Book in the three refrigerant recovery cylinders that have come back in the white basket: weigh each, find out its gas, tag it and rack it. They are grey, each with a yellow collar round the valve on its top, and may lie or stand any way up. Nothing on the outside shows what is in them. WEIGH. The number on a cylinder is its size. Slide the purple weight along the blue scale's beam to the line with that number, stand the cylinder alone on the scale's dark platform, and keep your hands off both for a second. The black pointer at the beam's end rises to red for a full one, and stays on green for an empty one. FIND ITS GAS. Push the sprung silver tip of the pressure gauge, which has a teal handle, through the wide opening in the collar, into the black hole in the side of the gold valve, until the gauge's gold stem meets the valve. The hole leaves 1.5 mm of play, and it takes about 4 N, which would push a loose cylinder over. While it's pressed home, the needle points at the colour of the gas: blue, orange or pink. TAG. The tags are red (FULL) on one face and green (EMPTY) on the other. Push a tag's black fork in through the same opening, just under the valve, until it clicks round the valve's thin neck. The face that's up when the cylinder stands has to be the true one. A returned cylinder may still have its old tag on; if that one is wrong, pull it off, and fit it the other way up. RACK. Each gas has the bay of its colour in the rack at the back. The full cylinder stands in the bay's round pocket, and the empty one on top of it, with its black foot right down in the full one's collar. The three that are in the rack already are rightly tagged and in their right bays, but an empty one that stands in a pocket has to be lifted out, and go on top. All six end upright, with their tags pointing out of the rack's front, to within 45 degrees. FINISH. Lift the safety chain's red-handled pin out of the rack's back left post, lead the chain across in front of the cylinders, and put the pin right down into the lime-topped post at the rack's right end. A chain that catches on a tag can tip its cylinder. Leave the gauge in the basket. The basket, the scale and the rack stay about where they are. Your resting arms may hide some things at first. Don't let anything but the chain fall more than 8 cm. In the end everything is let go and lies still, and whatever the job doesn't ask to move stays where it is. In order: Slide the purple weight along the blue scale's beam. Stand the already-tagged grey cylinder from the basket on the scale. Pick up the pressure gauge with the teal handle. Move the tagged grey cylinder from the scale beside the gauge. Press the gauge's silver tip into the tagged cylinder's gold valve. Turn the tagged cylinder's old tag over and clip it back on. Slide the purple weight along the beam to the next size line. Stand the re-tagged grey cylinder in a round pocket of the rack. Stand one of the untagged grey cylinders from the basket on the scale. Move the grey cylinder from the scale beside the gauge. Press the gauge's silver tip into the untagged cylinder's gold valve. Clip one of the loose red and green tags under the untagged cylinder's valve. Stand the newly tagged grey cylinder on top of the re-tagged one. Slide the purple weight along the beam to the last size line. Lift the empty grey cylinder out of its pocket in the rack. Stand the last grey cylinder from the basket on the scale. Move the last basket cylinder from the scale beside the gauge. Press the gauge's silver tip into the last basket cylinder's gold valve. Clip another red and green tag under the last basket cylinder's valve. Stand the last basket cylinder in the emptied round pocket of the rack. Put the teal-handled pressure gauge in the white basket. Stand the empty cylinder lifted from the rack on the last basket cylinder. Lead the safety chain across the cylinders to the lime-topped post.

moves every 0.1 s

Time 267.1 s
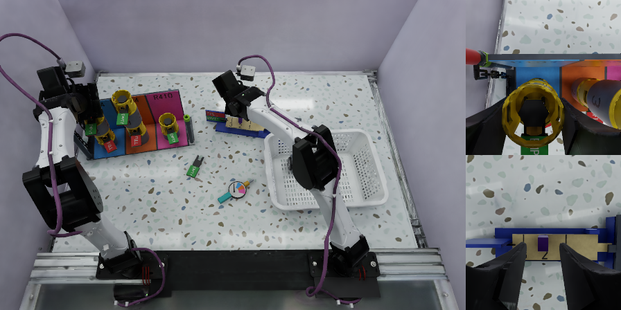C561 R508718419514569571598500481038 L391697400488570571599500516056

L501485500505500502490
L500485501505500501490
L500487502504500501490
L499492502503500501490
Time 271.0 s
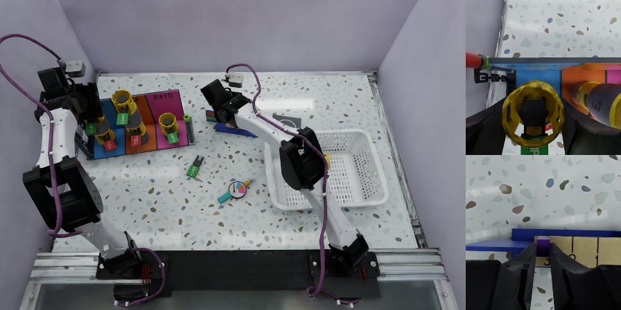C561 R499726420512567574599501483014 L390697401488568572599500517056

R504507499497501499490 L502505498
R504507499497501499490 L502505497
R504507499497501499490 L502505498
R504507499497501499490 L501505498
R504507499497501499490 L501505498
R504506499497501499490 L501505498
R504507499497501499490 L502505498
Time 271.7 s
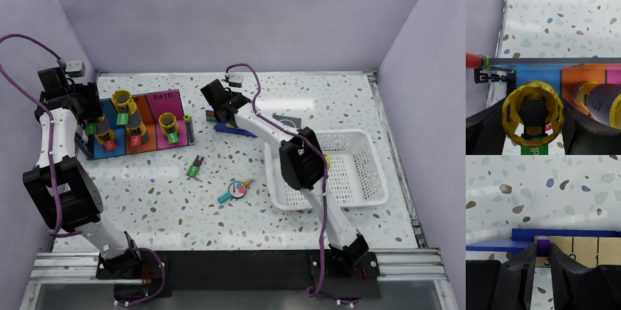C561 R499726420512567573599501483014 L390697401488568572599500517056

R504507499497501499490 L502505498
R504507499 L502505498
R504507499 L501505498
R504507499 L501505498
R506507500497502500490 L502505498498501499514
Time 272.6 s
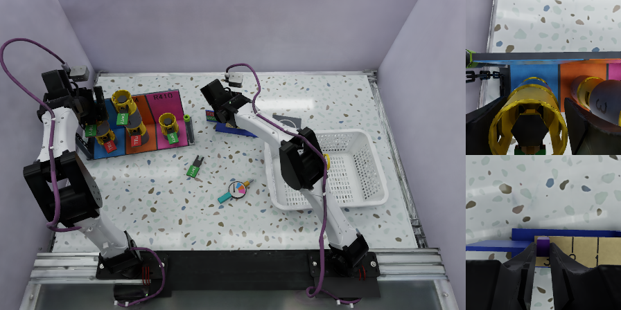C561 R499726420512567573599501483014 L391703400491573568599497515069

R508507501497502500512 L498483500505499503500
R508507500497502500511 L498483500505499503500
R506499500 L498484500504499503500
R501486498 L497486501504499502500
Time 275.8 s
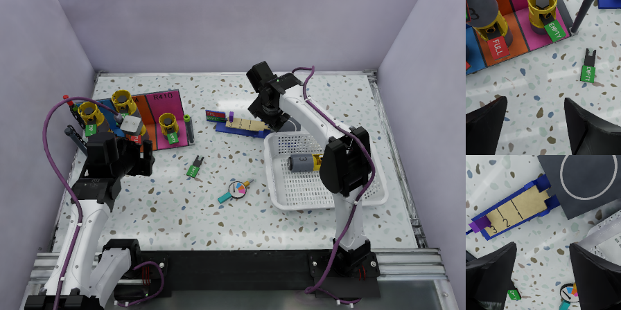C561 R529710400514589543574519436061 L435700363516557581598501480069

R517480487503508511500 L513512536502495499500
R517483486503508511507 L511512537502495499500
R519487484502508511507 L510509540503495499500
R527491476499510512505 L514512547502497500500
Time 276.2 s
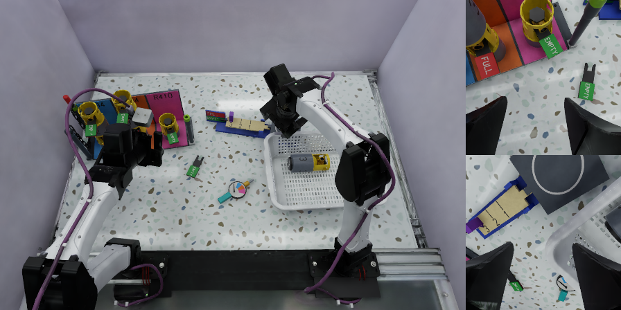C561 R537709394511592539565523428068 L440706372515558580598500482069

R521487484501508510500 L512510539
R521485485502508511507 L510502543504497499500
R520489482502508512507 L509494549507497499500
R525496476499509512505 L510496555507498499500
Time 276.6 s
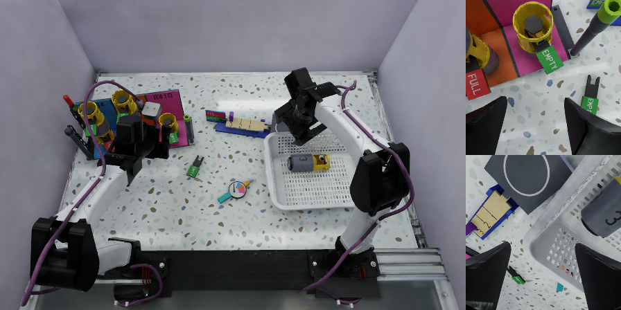C561 R547708387507594535555525420074 L442711382514559579598500483069

R531496475499512513500 L510502554505498499500
R530495477499512514500 L508503550504498499500
R523497479500510513500 L507500544504499499500
R523501479499511514500 L505495533505499499500
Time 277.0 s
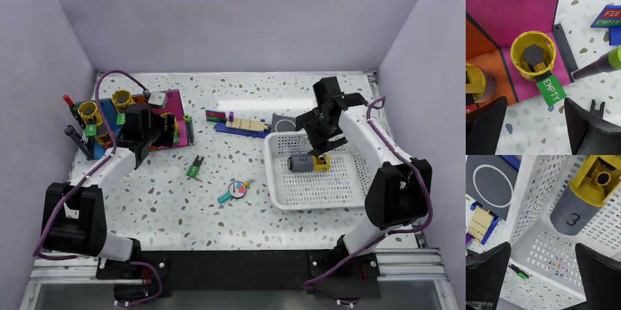C561 R558709379501596529539526412074 L444714393514559580599500483069

R520504481498511514500 L504494522504499499500
R515504485499509513500 L503495514503499500500
R512506488499509512500 L502496513
R507506491500508512500 L502496512
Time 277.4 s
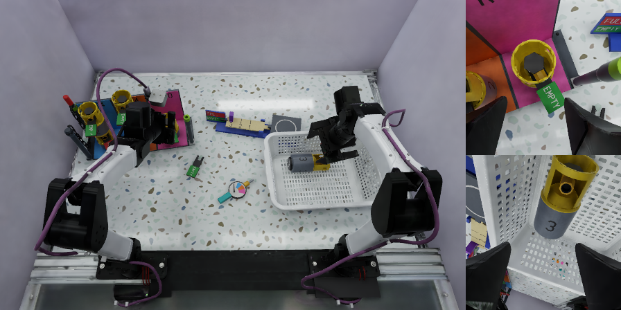C561 R566713374494597524524525406074 L444713395514558581599500483069

R506507492500508511500 L502496512
R504504495501506509500 L502497510
R501503498501505508500 L502500506
R498502500502505507500 L501501502
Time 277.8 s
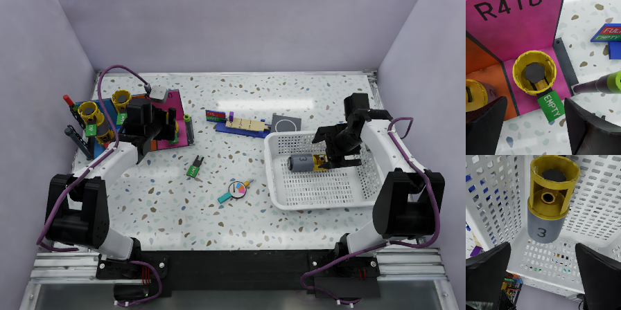C561 R569716371489597521515523404074 L444712398513556582599501483069

R497504501502505507500
R497505501501505506500
R498505501501505506500
R498506502501505506500
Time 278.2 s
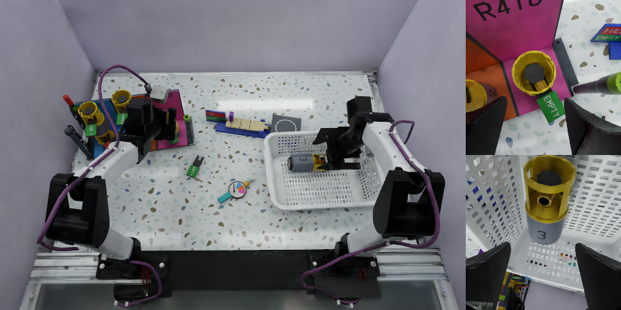C561 R569717371485597521508522403074 L445713398513556582599500484069

R498506501501503505500
R497504501501501504500
R497502502
R497501501
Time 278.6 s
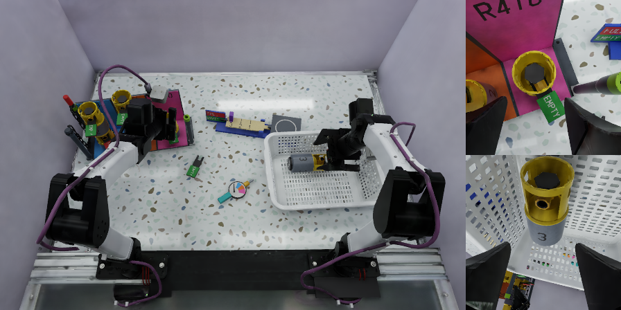C561 R569718371483596521503522402074 L445713398513556582599500484069

R497502501
R497502500
R498502500
R498501500
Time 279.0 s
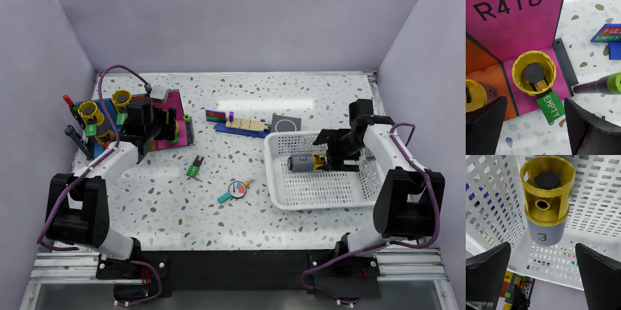C561 R569719371481596521503522403074 L445713398513556582599500484069

hold
hold
hold
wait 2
R497510501 L499507508
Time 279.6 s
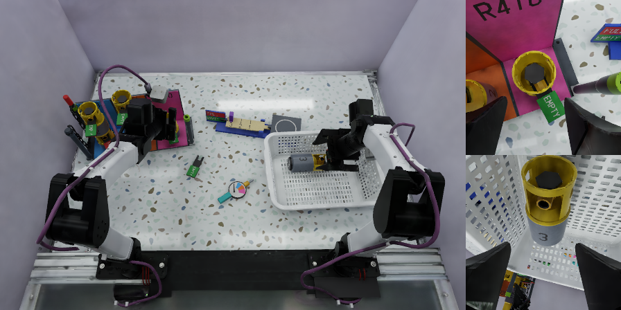C561 R569719371481596522503523403074 L445713398513556582599500484069

R495519503 L499513516500499500500
R494528504 L499520523
R494532507 L500524525
R494529509 L500520523
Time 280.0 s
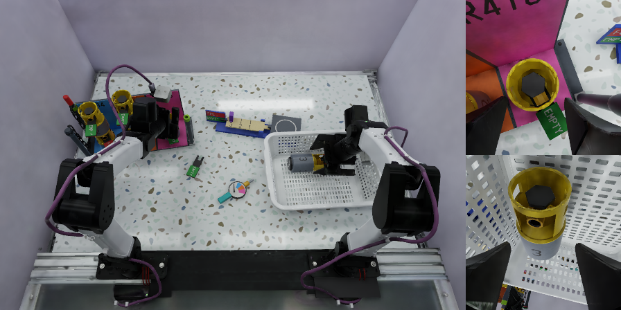C561 R568726371481596520504521402074 L445719402513559580599500484069

R495525511 L501514522503500499500
R496520511 L500507519504499499500
R496518510 L500504515504499499500
R497514508 L499501510503499499500
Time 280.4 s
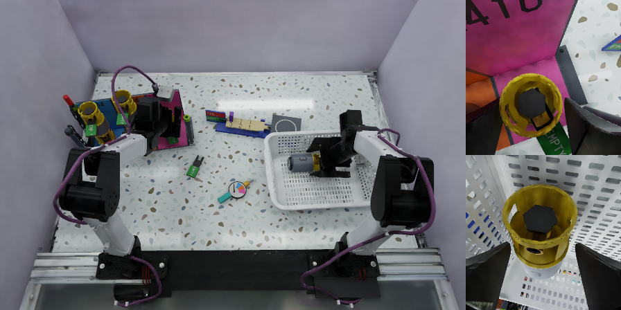C561 R567733373481596521504522403074 L446724407513558580599500484069

R497512506 L498499507
R498508505 L498498505502500500495
R498507503 L498499504502500500495
R498505502 L498500502501500500474
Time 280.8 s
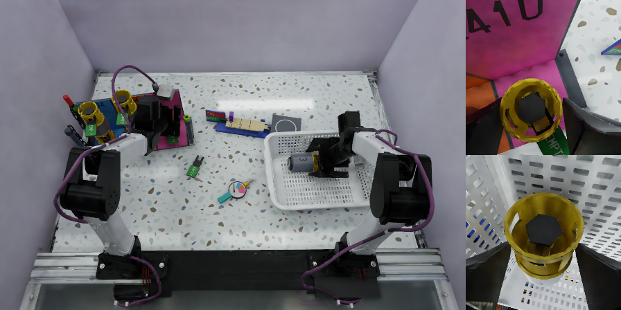C561 R567735374481596522504523403074 L446723408513557581599500484061

R498504501 L498501502501500500477
R498504500 L498502501501500500484
R498503500 L499502501500500500487
R498503500 L499502501500500500487
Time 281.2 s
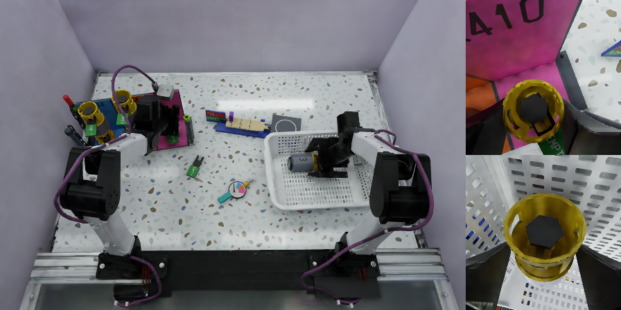C561 R566736374481596522504523403074 L446723408513556582599500484056

R499502500 L499502500500500500487
L499496500
L499490500
R501500500500499499470 L499484500
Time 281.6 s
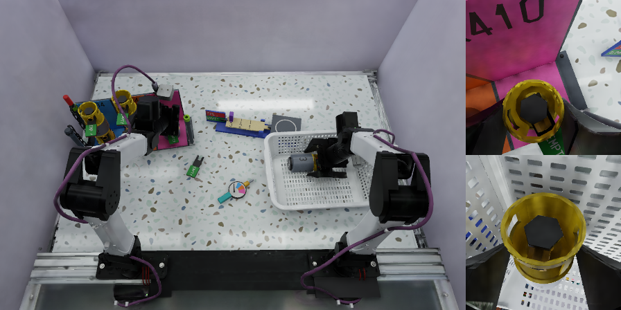C561 R566736374480596522503523403071 L446723408513556581599500484056

R501500500500499499470 L499478500
R501500500500499499478 L499469497
R501500501500500499483 L500460494
R501484500504496495483 L499449488
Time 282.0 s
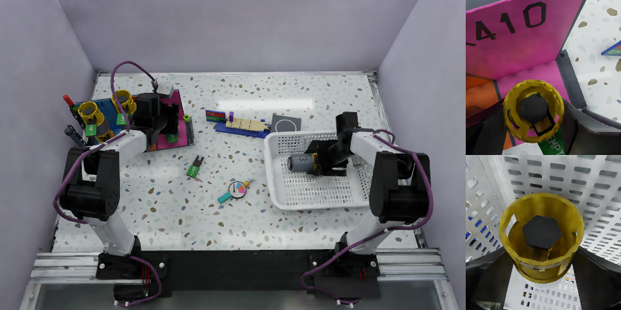C561 R566736374481596521503523403062 L446721408513559580599500484056

R502468500509492491483 L498438483503501500490
R502452499513487486490 L495430470504501500490
R503437501517484484490 L493430458504501499490
R501435505519484486490 L489449448
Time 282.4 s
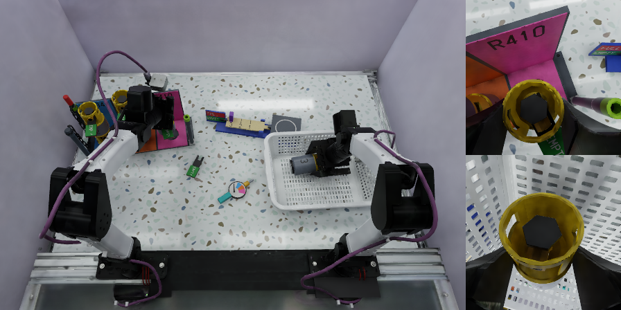C561 R566729371491596525517526405062 L444704402513556582599500485056

R500438512520485488490 L487469444500502500490
R499444514519486489490 L487492441497503500490
R499450513518487490490 L487516441494504501490
R498451514518487490490 L487526444494504501490
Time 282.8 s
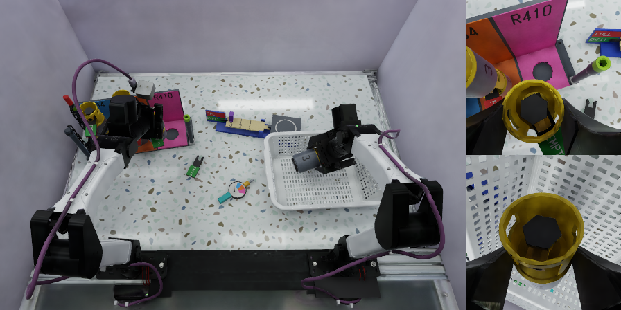C561 R566720371499594534532533411062 L439699388513554583599500485056

R498449516520487491490 L488527448496504501490
R497445519522486490490 L489529456498504501490
R496443521524486489490 L490530463500505501490
R497446521522488490490 L494526473501505501490
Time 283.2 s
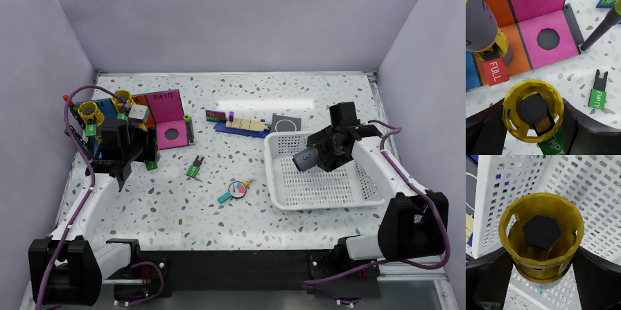C561 R565714371503590543547536420062 L434709375513558580599499485056

R496444523524486489490 L496524484502505501490
R497442526526485488490 L499519493504505500490
R496439528529484487490 L501514499506505500490
R495435531531483486490 L501513501505505500490
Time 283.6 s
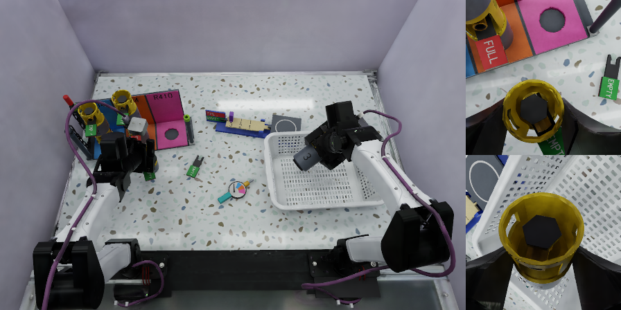C561 R564709372506585552563537432062 L432717372513559580599499484056

R494433535533482486490 L503508503505505500490
R494434536533482486490 L503506504504504500490
R493435538534482486490 L503505503503503500490
R492435539534483486490 L504505501503503500490
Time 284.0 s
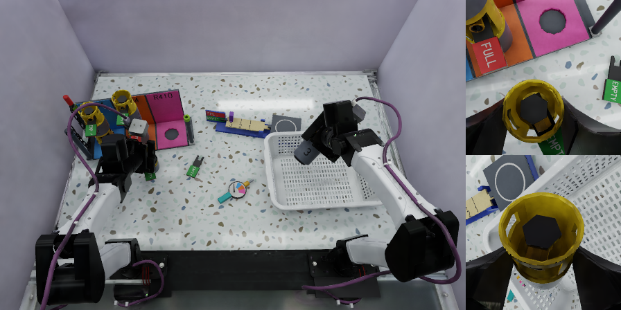C561 R563702375506577563577536448062 L432719373514558581598500483056

R491436541535483486490 L504506500502503500490
R490439541535483485490 L504508499502503500490
R489442542535483485490 L504506499501503500490
R488443542535483485490 L504504498501503500490
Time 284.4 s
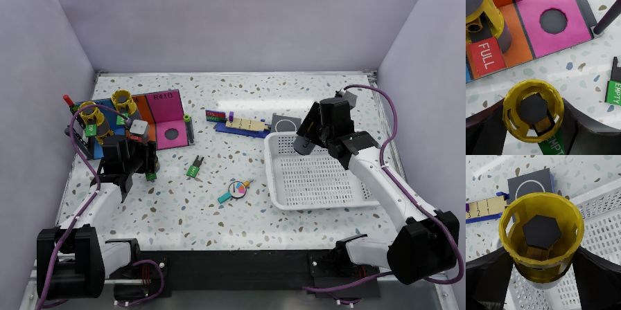C561 R560697382503565576590531470062 L432721374514557581598500483056

R487443545535483486490 L504501498501503500490
R486443548536483487490 L504500497502503500490
R483446552536482487490 L504500497502503500490
R479448553535481487490 L504500497501503500490
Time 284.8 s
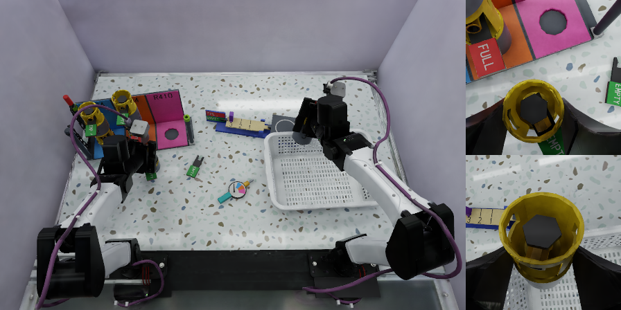C561 R557694390498552585598520490062 L432721374515557581598500482056

R477451554534482489490 L503500497
R477449551533484492490 L502499498
R479448547532486495490 L501498498
R483445538529489497490 L501498498
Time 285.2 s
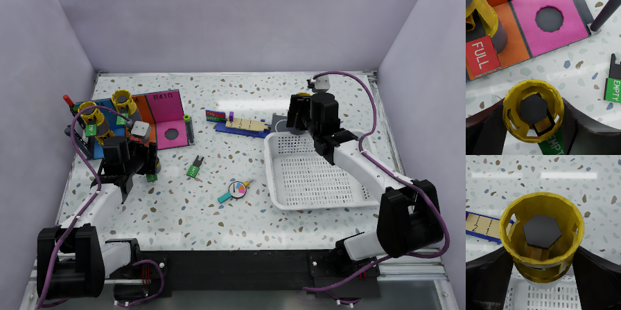C561 R552697401489543590599507508062 L433722373517557581598500480056

R486444533528491499490 L500497499
R489443530526493501490
R490443530526495502490
R491444529525496503490 L500502499
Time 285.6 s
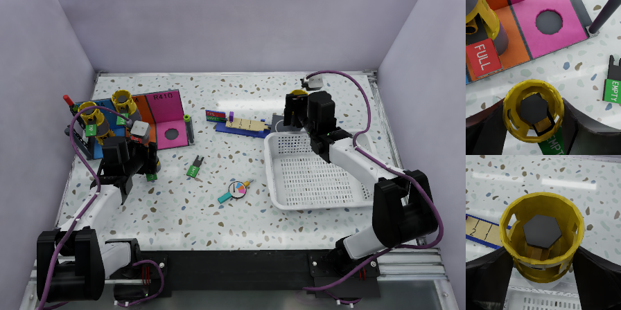C561 R550699405486540591599502514062 L433721373517556581598500480056

R492443528524496503490 L500502499
R493442527524496503490 L500502499
R493441527524496503490 L500502499
R493438527525497504490 L500502499
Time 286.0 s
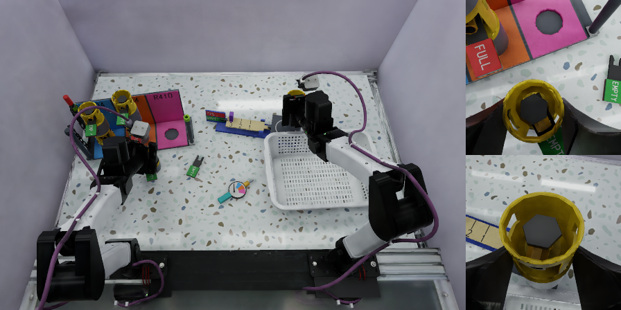C561 R549702407485539591599500517062 L433721373517556581598500480056

R493435525524497505490 L500502499
R494433523524498505490 L499502499
R495431522524498505490 L499502499
R495431522524498505490
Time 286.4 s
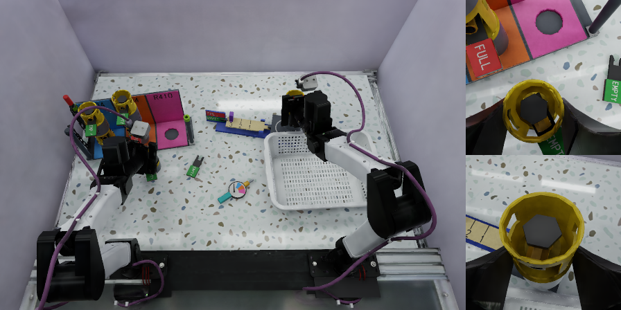C561 R548702408484539591598499518062 L433721373517556581598500480056

R496431522524499506490 L500502499
R495431521524499506490
R495434520523499506490
R497441517521499505490
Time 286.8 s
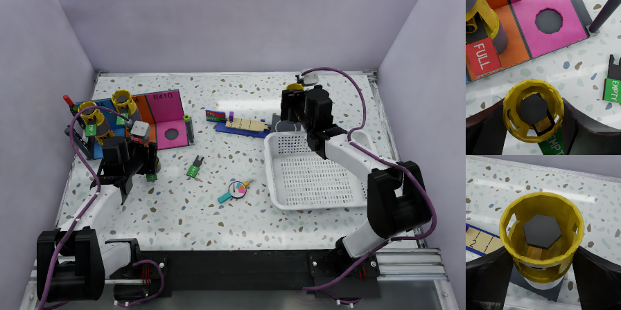C561 R547697410483534593598499519062 L433721373517556581598500480056

R498453512517500505490
R500466507513500504490
R502475504509501503490
R502482502506501502490
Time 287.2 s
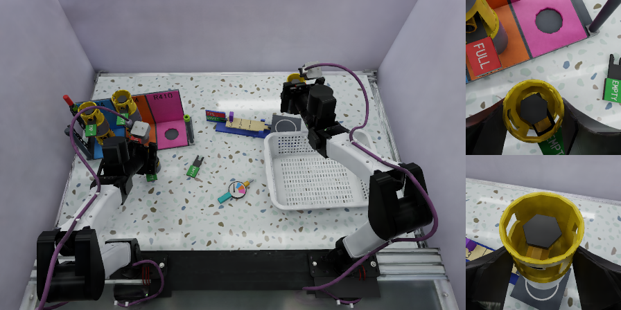C561 R546688413481522596598500519062 L433721373517556581598500480056

R502489501504501501490
R501496501
hold
R500504500
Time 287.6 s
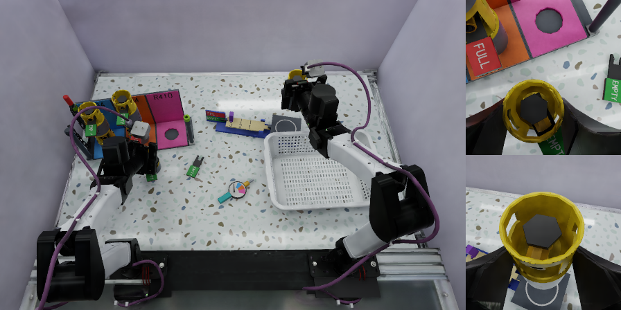C561 R547684413481518597598501519062 L433721373517556581598500480056

R500505500
R500505500
R500505500
R500505500
R500505500
R500505500
R500505500
R500514500 L501504501
R500523500 L502508501501501500490
R500537500 L502510501
R500553500497500500490 L501508503
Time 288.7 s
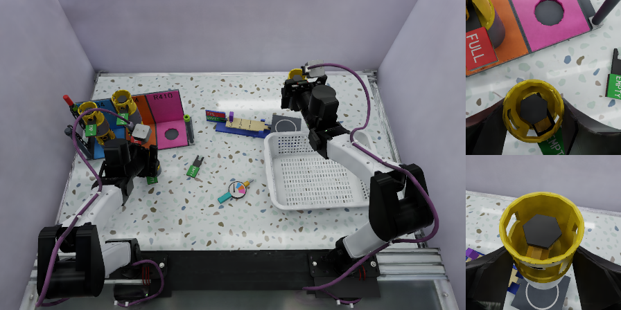C561 R547685414481515597598501519062 L433724372517558580598499480056

R500563498495500500490 L501502505504500500490
R500562498495500500490 L501503504503500500490
R500550497497500500490 L501503502
R500537498 L501503501
